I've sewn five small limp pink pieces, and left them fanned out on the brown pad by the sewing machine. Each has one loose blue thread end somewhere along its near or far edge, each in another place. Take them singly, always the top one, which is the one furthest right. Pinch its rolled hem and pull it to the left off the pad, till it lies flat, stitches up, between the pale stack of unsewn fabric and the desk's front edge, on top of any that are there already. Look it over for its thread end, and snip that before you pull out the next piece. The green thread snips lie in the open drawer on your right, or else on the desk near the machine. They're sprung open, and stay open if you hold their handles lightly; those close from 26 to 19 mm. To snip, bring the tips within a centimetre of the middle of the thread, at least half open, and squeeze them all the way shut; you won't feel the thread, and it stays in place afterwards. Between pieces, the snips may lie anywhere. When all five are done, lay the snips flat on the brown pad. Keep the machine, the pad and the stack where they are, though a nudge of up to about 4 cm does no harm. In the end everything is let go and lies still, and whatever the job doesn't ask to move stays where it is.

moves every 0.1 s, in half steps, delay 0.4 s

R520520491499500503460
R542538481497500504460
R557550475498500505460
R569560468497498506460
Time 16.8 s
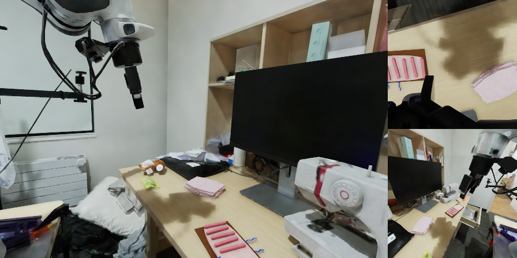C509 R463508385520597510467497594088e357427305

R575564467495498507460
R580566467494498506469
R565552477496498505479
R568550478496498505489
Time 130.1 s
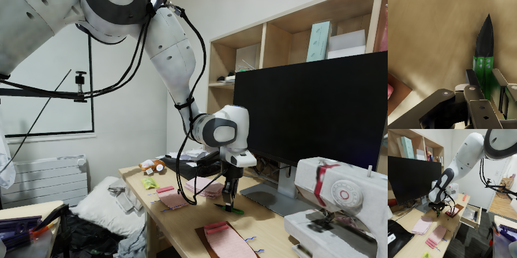C509 R535592402500600500543500590017e453452362

hold
hold
hold
R503502501500500500518
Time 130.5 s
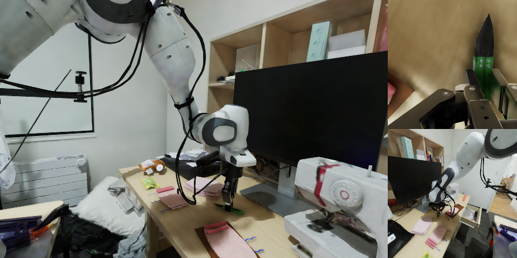C509 R534591402499600500543500590017e453451361

R503502501500500500518
R503502501500500500518
R503502501500500500509
hold
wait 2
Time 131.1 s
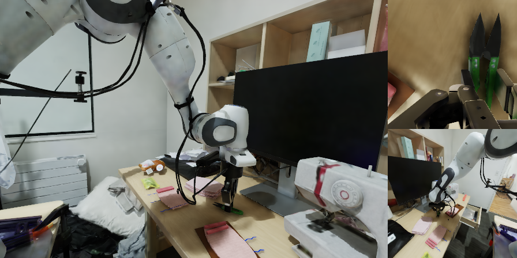C509 R534591402499600500543500590035e453451361

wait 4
R497474490500494500500
R494448481500486500500
R486444467500474500488
R476448454498464501488
R464464440498456501491
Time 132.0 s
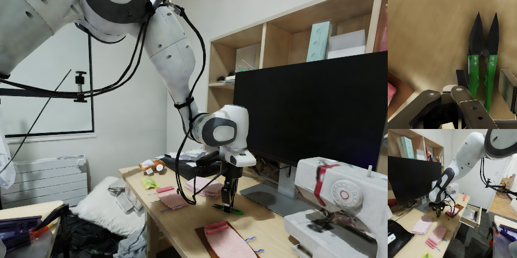C509 R534591402499600500542500591035e453450361

R458478432498452501500
R456488429498450501500
R457492428499450498500
R460492428501448497500
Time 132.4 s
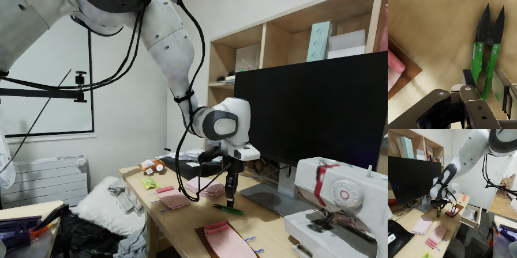C509 R534585398500600501528500596023e451446358

R459490431501448497500
R461488430502448495500
R462488432502448495500
R463490438502448495500
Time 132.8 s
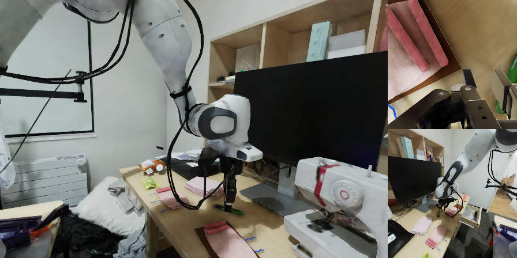C509 R529584388498600500503500600023e450442352

R467494445500450496500
R474506462500462496500
R482516476500474496500
R487522489503484496500
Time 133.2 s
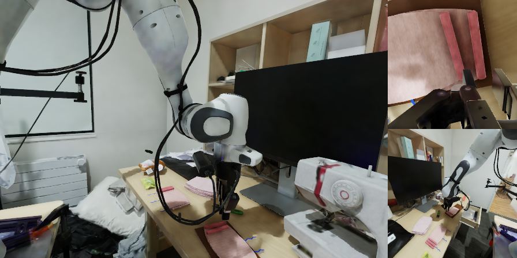C509 R526584379498600500480500598023e449438347

R492524493503488496500
R497524495502492495500
R502524495502494495500
R503526496500496496500
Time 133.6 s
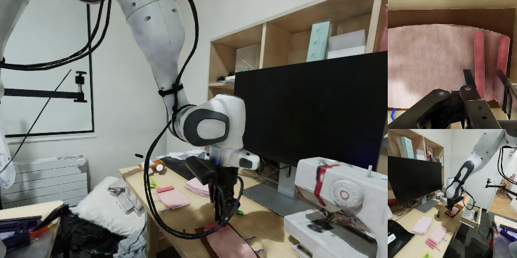C509 R522585373498600499462500592023e448437343

R503526498
R506526499
R506524499
R509520500
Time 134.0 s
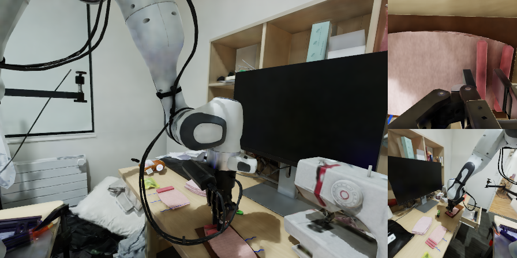C509 R521587372498600500459499591023e449437343

R509516500
R511512499
R511510499
R511510499
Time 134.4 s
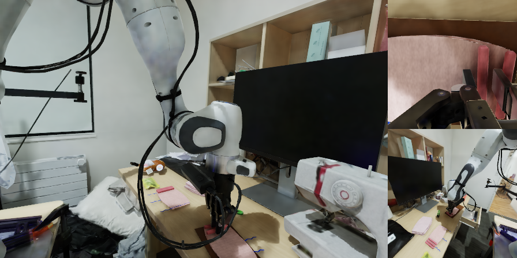C509 R520589372498600500459499591023e450438343

R511510499
R508510498
R506508499
R503504498
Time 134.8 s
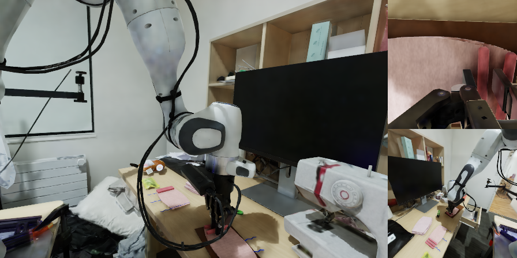C509 R520590372498600500459499591023e450438343

R502504499
R502504499
hold
hold
